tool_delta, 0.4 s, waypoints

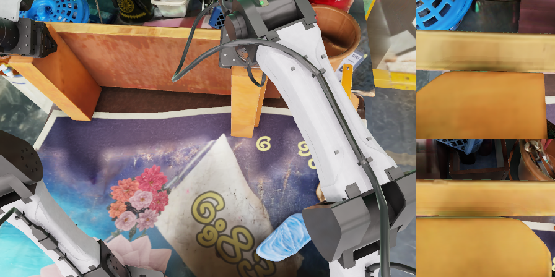R 37 495 389, 5 87 49, 99 2 -14, 69. L -410 500 453, 7 88 47, 99 -2 -13, 66. Camera 738, -9 91 41, 100 10 0

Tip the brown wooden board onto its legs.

R486501516495495503459 L494497523498498502459
